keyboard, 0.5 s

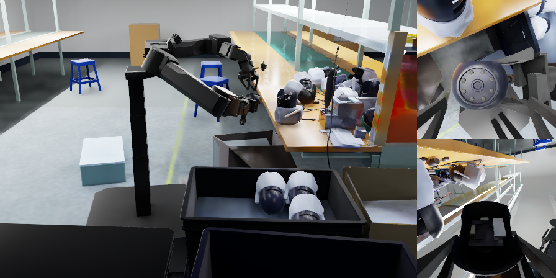R 223 533 2031, 45 1 89, -89 -13 45, 69. L 221 474 2063, 22 89 -39, -43 -27 -86, 99. Base. Camera 658, 0 34 94, 100 0 0

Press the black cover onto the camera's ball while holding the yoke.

R> x12 L> a1 f6
